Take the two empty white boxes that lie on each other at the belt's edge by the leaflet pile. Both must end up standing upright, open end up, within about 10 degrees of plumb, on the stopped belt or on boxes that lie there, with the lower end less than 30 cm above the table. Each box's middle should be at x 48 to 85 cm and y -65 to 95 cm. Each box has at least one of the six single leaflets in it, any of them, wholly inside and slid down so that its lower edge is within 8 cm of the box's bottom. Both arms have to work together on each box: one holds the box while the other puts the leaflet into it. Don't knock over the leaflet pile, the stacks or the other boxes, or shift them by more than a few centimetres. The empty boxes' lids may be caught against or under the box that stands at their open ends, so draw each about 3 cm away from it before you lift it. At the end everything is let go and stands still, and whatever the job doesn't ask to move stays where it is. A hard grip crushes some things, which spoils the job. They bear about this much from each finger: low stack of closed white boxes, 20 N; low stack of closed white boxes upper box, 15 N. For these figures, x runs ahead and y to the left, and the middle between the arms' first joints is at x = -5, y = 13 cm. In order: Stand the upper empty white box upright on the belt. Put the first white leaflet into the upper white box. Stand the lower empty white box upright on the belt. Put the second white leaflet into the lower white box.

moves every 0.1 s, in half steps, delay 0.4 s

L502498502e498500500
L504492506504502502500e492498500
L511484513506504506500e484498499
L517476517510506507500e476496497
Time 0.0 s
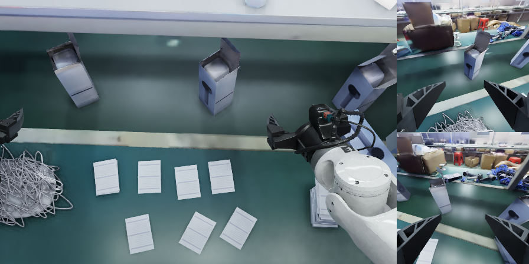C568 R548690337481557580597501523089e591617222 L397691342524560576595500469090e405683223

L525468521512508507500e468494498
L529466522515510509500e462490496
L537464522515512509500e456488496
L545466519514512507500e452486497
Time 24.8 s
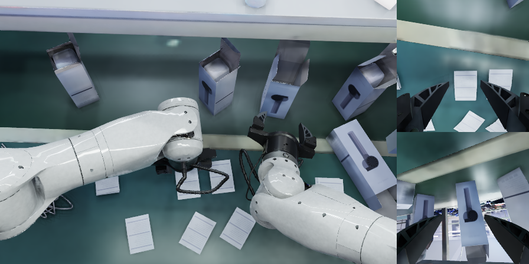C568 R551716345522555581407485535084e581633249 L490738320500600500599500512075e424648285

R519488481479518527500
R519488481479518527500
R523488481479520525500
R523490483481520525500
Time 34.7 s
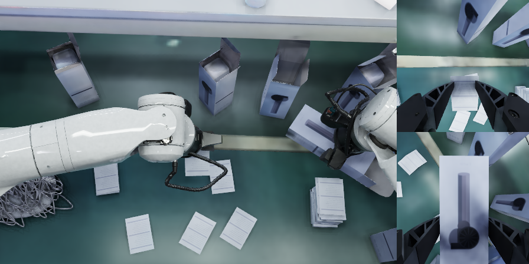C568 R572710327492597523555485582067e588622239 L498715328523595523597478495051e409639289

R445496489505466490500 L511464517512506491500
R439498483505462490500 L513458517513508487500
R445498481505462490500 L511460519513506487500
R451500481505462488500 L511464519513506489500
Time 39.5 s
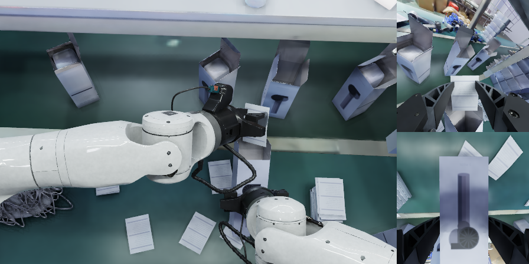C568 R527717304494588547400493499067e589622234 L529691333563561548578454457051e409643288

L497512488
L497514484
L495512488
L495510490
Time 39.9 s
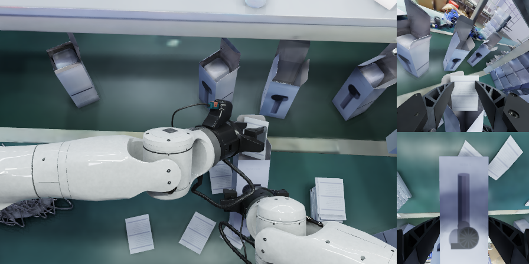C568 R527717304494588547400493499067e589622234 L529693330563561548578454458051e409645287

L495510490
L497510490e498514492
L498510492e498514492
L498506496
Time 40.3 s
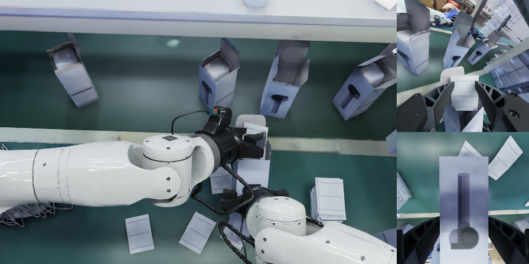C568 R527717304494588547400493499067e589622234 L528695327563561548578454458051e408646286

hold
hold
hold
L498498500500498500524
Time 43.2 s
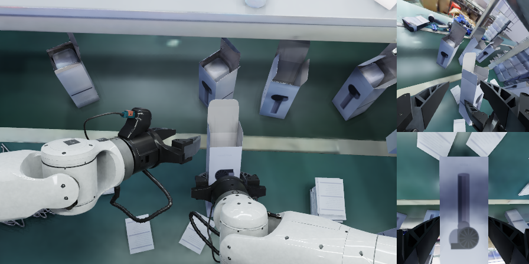C568 R509714315493576565400494496067e581630250 L489688324563561548578454457074e372639272

R455498525512498499500 L446512509
R458498528512498501500 L446512509
R452496541518498501500 L436510510
R438494546522498501500 L419514517
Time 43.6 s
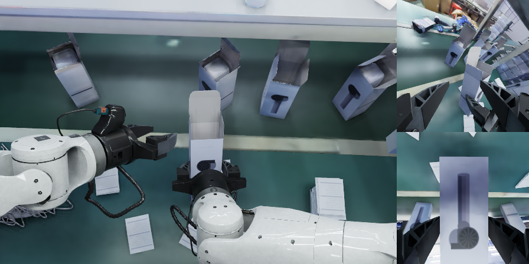C568 R499713321492568573400495494067e575635258 L478689326563561548578454457074e364636265

R460498528514498499500 L443512513
R464500534514498499500 L445512511
R463500550520498499500 L436512510
R453500557522498501500 L419516517
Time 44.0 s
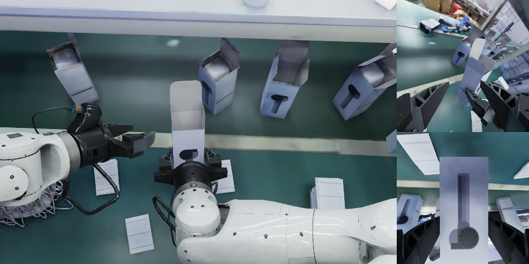C568 R490712329491558581400495492067e567640265 L467691328563561548577453457074e358633258

R470500538514498499500 L445512511
R478502543514498499500 L444512509
R481504559520498501500 L436512508
R480506569522498499500 L417518515
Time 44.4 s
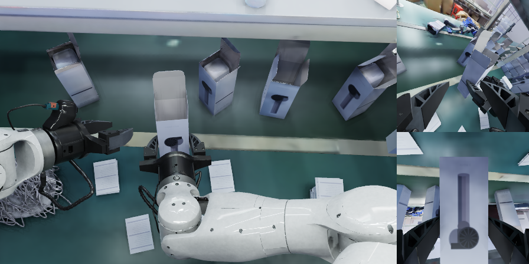C568 R483711337490547588401497490067e559644270 L455693330563561548578454457074e353629252

R488506543514498499500 L444514507
R488510543514498499500 L460482502
R489516551514498499500 L468456498
R489516553514498499500 L466444506
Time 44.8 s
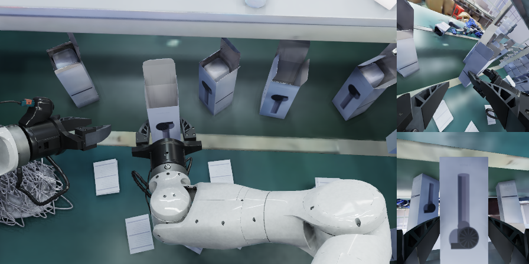C568 R479711348489536593401498489067e552648272 L444694333563561548577454457074e350626247

R494510532510500499500 L478464505
R495516524506500500500 L492484502
R493520522504500500500 L498496498
R497522522504500500500
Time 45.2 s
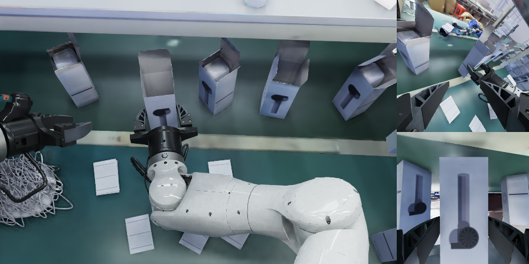C568 R477713358487526596401499487067e545651274 L436688333562562548578454458074e348622243

R495518516
R497514514504500500500
R497510512
R496510508
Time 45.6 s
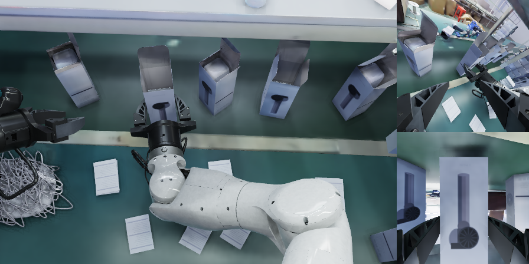C568 R476717362487523597401500487067e540654274 L435687333562562549578454458074e348621242

R498510504
R498512502
R498514500
R498510500
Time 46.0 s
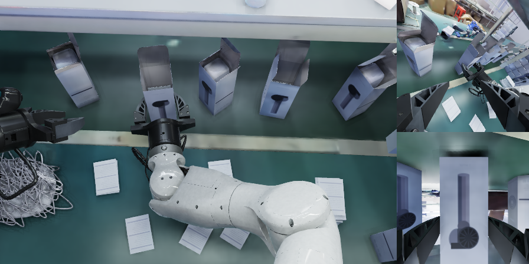C568 R476719364487521597401500487067e537656274 L435687333562562548578454458074e348621241

R498504500
hold
hold
hold
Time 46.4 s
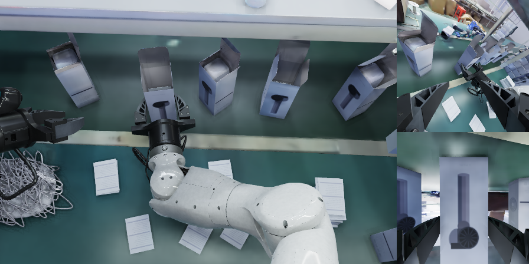C568 R476721364487521597401500487067e536657273 L435687333562562548578454458074e348621241

R498502500500500500519
R498502500500500500519
R500502500500500500513
hold
hold
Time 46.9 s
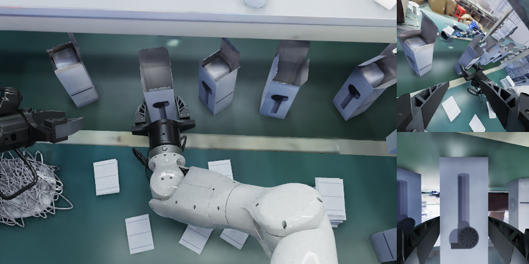C568 R475721365487521597401500487072e536657273 L435687333562562548578454458074e348621241

hold
hold
R504480470
R507462440
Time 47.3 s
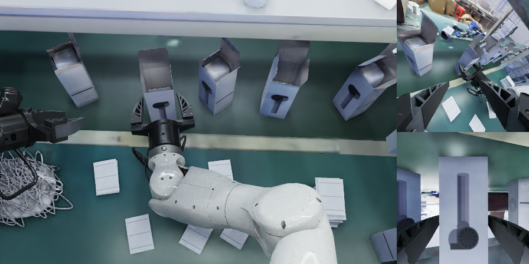C568 R475721365487521597401500487085e537656273 L435687333562562548578454458074e348621241

R508454427
R508454427
R508454425
R508454425
R506474456
R503490486
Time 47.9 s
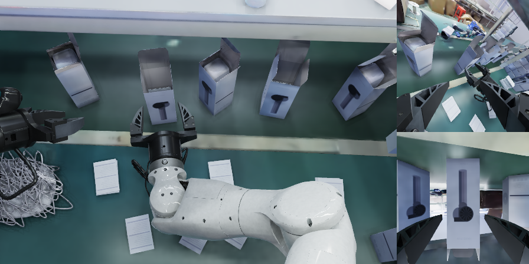C568 R477713352488521597401500488085e545653273 L435687333562562548578454458074e348621241

R502496500
hold
hold
hold
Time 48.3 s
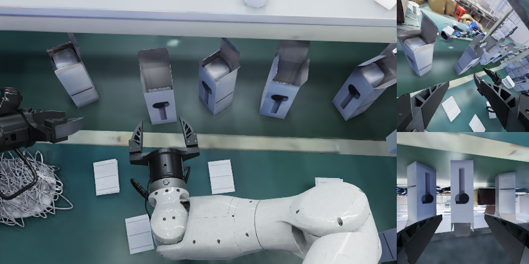C568 R478707342487521597401499487085e550650272 L435687333562562548578454458074e348621241

hold
hold
hold
hold
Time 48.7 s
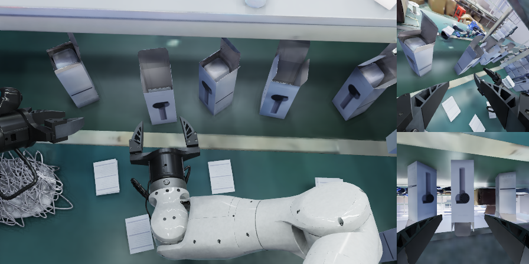C568 R478707342487521597401500487085e550650272 L435687333562562548578454458074e348621241

hold
hold
hold
hold
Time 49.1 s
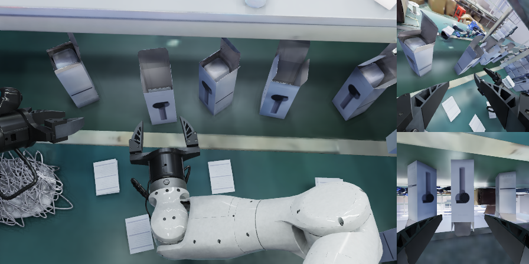C568 R478707342487521597401500487085e550650272 L435687333562562548578454458074e348621241

hold
hold
hold
hold
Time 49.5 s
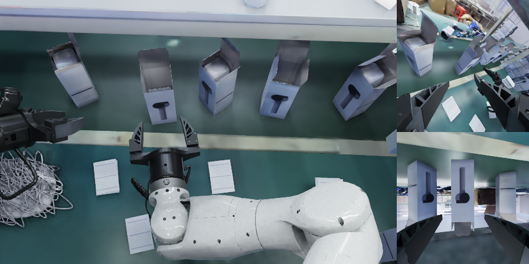C568 R478707342487521597401500487085e550650272 L435687333562562548578454458074e348621241

done
